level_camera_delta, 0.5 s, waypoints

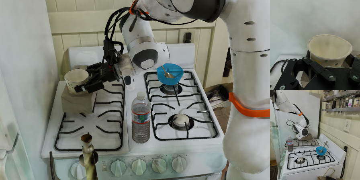R -215 583 877, -95 31 -10, -11 1 99, 81. Camera 759, 0 57 82, 100 0 0

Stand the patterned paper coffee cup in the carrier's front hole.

R500504499500499501499
